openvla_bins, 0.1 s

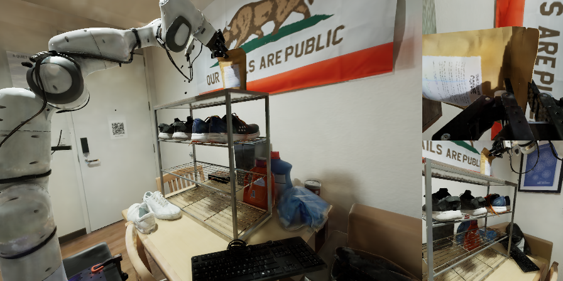R 71 -416 812, 63 16 76, 14 -99 9, 22. Camera 527, -7 -99 -12

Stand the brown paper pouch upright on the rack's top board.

128 128 128 129 128 128 95
